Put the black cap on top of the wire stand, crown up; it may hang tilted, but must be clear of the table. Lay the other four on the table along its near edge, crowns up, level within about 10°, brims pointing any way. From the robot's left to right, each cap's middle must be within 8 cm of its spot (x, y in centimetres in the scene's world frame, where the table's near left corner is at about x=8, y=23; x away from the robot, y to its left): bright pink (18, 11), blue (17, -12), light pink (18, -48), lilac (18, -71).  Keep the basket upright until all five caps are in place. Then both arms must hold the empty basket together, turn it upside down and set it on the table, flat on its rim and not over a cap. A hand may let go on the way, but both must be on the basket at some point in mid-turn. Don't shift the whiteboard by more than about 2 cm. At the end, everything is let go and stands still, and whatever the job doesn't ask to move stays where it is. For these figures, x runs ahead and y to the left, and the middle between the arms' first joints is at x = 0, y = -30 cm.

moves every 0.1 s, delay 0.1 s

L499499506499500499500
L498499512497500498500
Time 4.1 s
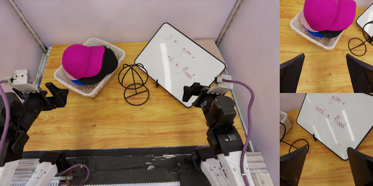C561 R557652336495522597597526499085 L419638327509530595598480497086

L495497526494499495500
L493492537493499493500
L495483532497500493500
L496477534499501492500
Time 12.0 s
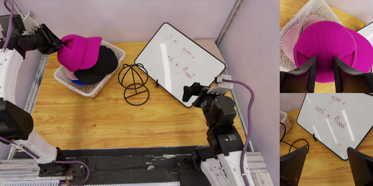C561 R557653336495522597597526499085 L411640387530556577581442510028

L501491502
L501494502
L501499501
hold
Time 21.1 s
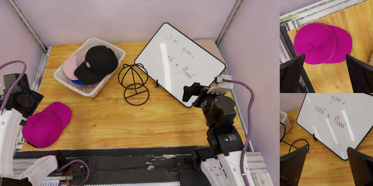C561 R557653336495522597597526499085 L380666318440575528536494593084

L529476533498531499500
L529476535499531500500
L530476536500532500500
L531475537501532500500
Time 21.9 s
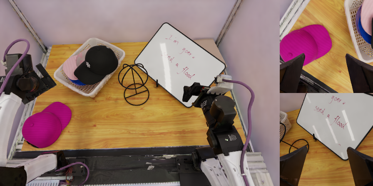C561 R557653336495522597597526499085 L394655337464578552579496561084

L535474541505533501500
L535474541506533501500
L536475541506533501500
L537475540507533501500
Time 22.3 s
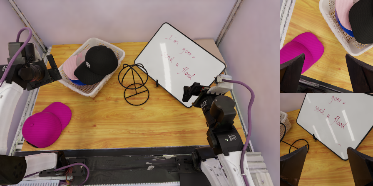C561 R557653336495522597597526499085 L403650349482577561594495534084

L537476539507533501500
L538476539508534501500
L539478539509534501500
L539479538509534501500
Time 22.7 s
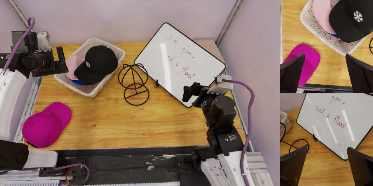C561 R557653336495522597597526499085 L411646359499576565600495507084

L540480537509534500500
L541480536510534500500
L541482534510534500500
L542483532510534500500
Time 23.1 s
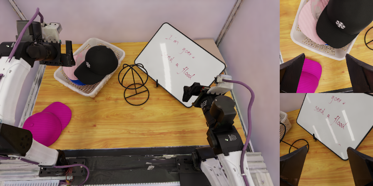C561 R557653336495522597597526499085 L419644369517574565598496480084

L543484531511535500500
L543486529511535499500
L534489518508527499500
L533490515508525499500
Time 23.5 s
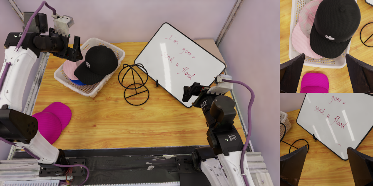C561 R557653336495522597597526499085 L427643379534570563589498454084

L532490512508523499500
L533489513508523499500
L527491510506519498500
L524493508505517498500
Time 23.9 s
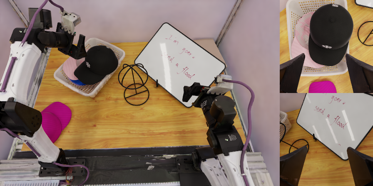C561 R557653336495522597597526499085 L432642383543567560581501441084

L522493505505515498500
L522492505505514498500
L522492505505514498500
L522492505505513498500
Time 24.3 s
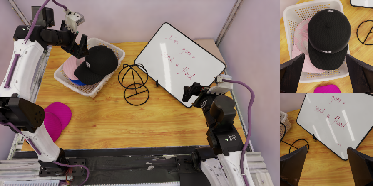C561 R557653336495522597597526499085 L434643385548566558576502435084

L522493504504513498500
L522494504504513498500
L520493503504512498500
L518494501503510498500
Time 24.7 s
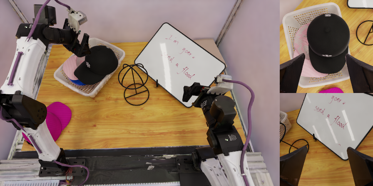C561 R557653336495522597597526499085 L437643387552565556571504430084

L515493499503508498500
L514492498503507498500
L514492498503506498500
L514492498502506498500
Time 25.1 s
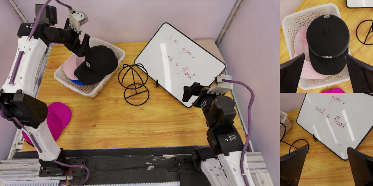C561 R557653336495522597597526499085 L437643387553565555569504428084

L512492499502505498500
L508494500502504498500
L503500500
L500503500
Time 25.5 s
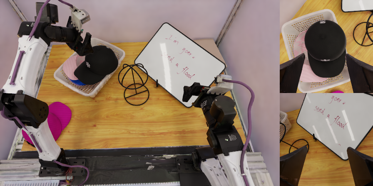C561 R557653336495522597597526499085 L441640387557562554566505425084

L499504500
L499504501
L498504501
L498504501
L499504501
L500504500
L500503500
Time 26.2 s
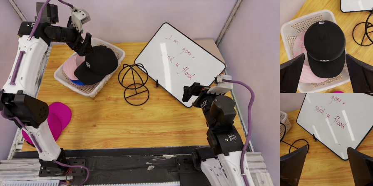C561 R557653336495522597597526499085 L441640387558562553565505424084

hold
L499498502
L499498502
L499498501
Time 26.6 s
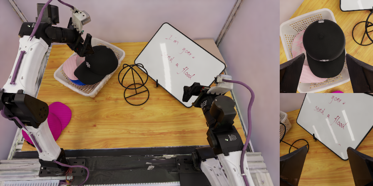C561 R557653336495522597597526499085 L441641387558562553565504424084

L500498501
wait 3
L501501503499499500500
L503504506
L508510512498498501496
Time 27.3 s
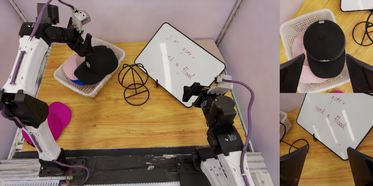C561 R557653336495522597597526499085 L441642387558563553565504424084

L512513518497496501500
L518516525496495501491
L520519529496494501493
L518519527495494501492
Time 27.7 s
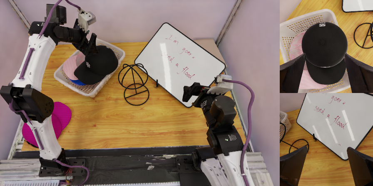C561 R557653336495522597597526499085 L445647393556565551566502425078

L515519522494493501500
L509514513495494501500
L505511506496495501500
L501511498497496501500
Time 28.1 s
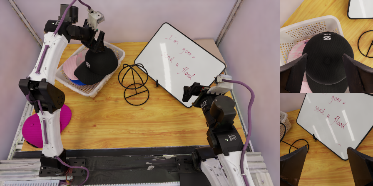C561 R557653336495522597597526499085 L450656402554567551570499428072

L499512497498497501500
L498518495
L498509495
L498495495504499500500
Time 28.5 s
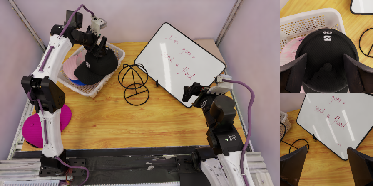C561 R557653336495522597597526499085 L450666401552571547571495429072

L498486497506499499500
L498479499507499499500
L498480498505499499500
L499479498505499499500
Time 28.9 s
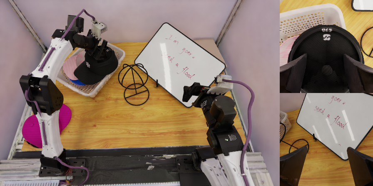C561 R557653336495522597597526499085 L450669401552571548571495429072

L499479498504499499500
L499480497504499499500
L498480497504499500500
L498481497504499500460
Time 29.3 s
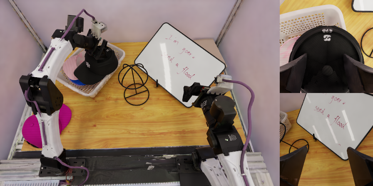C561 R557653336495522597597526499085 L450667401552570549571496429072

L499485498503499500460
L499494499501499500460
L499504499498499500466
L500510499497500501470
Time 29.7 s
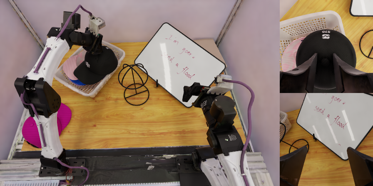C561 R557653336495522597597526499085 L449661400552567552571499430026

L500509500498500500480
L500509500498500500480
L500508500498500500480
L500505499
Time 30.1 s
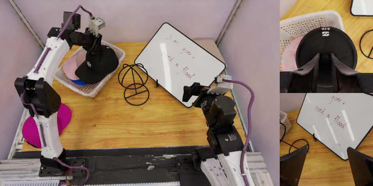C561 R557653336495522597597526499085 L449661400552567552572499430021

L501502499
L500494497
L499486496499501500490
L497473491502500499490
L497463489505500498490
L496457486507501498490
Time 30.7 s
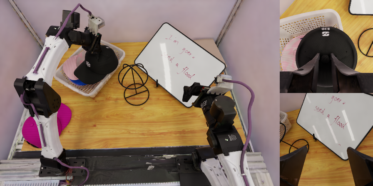C561 R557653336495522597597526499085 L449660399552568551572498430021

L496447482510501497490
L496447482510501497490
L497454485510501497490
L499467491508501497490
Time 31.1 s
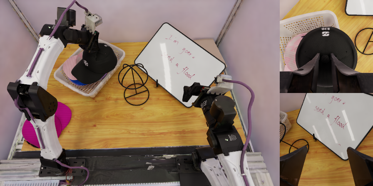C561 R557653336495522597597526499085 L448651395552566554572501430021

L500481495505501498490
L501486500504501498490
L501484502505501498490
L501484502505501498490
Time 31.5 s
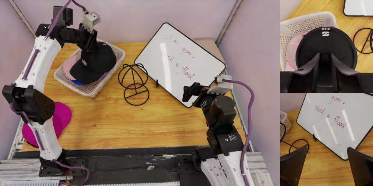C561 R557653336495522597597526499085 L448648393553565555572501430021

L501483502505501498490
L501484502505501498490
L501484502505501498490
L501484502505501498490
L500485501504501498490
L499487501504500499490
L499491501
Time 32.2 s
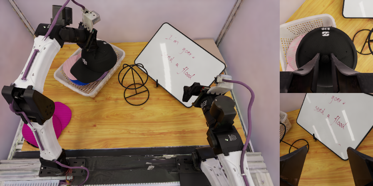C561 R557653336495522597597526499085 L449645393554562556571502429021

L498496501
L499501501
L499505501
L499506501
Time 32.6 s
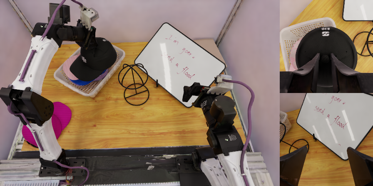C561 R557653336495522597597526499085 L448643393554560558571504430021

L499506501
L499506501
L499506501
L499506501
L499506501
L499506501
L499506501
L499505501
L500506500
L500499500500499501490
L501493499501498501490
L505477495504496501490
L509462490506493500490
L518444482508491497490
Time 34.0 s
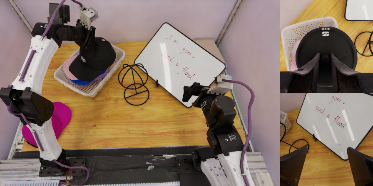C561 R557653336495522597597526499085 L447642394551561561574506433021

L526431472510489495490
L536428461509489492490
L526442466507491492490
L526448465505490491490
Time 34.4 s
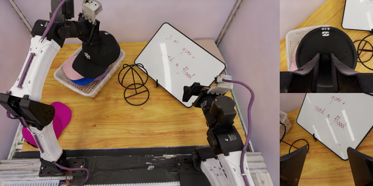C561 R557653336495522597597526499085 L456629389548555568578508438021

L525463469503490491490
L529472469502489492490
L534475466502491492490
L536479465503491492490
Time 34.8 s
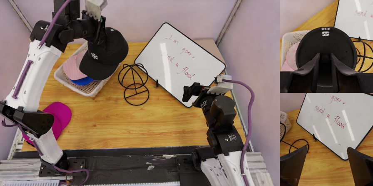C561 R557653336495522597597526499085 L468620378547550572582504444021

L533483469505490492490
L531487472506489493490
L531493474507490494490
L531495477509490494490
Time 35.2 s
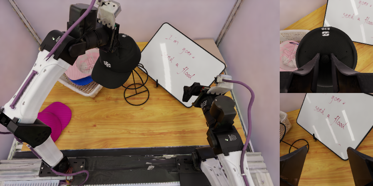C561 R557653336495522597597526499085 L478619369546548575585502447021

L524496483509490494490
L519501489509491494490
L515505494508491495490
L510513500504493497490
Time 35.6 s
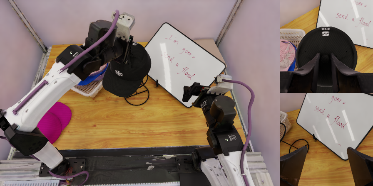C561 R557653336495522597597526499085 L489626363542545578587504451021

L507517505500494499490
L506518507496495500490
L507523509494496502490
L508529509492497504490
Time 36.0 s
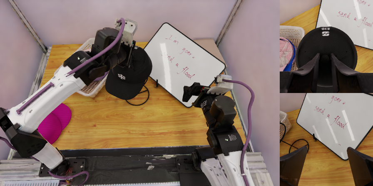C561 R557653336495522597597526499085 L490631363539547579589503454021

L507522506493498504490
L503514504494498503490
L502506503495498502490
L502505504495498501490
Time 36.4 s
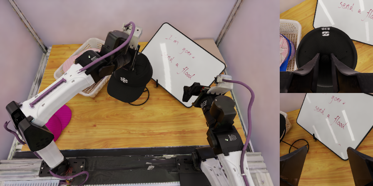C561 R557653336495522597597526499085 L492638365536554576589504454021

L502508504495499502490
L501513503494499502490
L501511501495499502490
L502509501495499502490
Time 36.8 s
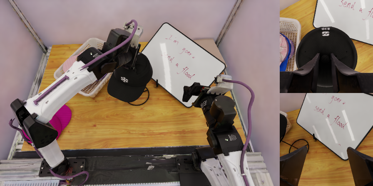C561 R557653336495522597597526499085 L492640366535557574589504455021

L502507501496499501490
L503506502496499501490
L501506501497500501490
L501504501
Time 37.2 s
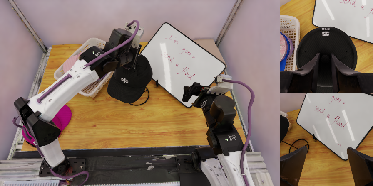C561 R557653336495522597597526499085 L492642367534560572589503455021

L501503500
L501502500
L501502500
hold
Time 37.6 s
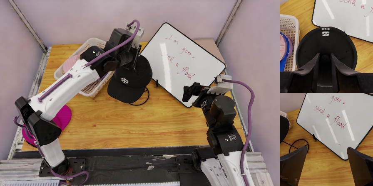C561 R557653336495522597597526499085 L492642367534561572589503455021

hold
hold
hold
hold
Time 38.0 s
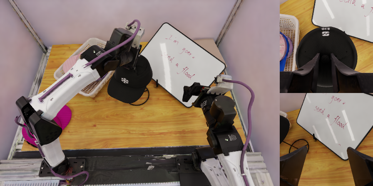C561 R557653336495522597597526499085 L492642367534561572589503455021

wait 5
L500501500500500500514
L500501500500500500507
L500501500500500500507
hold
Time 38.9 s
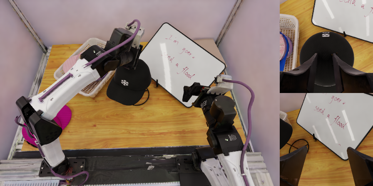C561 R557653336495522597597526499085 L492642367534561572589503455028

hold
hold
hold
L499496499500500501524
